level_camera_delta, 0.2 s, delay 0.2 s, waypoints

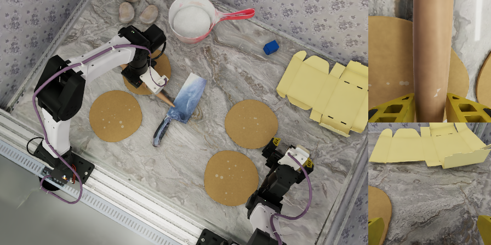R 339 993 123, 55 44 71, 80 -5 -59, 93. L -150 1030 377, -5 100 -7, -63 -9 -77, 28. Camera 1062, 0 98 21, 100 0 0

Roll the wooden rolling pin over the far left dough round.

R500500500 L497491487512474489493
